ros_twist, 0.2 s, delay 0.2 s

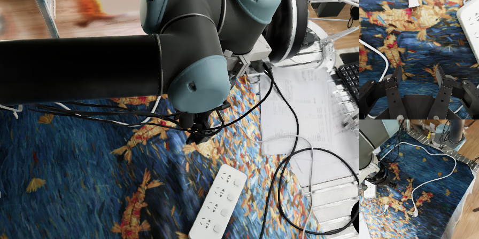R 623 22 131, -19 -5 -98, 20 -98 1, 65. Camera 484 -273 809, 18 42 -89, 97 -24 8

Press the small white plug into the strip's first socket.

twist: {linear: {x: 0.095, y: 0.030, z: -0.091}, angular: {x: -0.04, y: 0.19, z: 0.19}}
gripper: {position: 0.044}
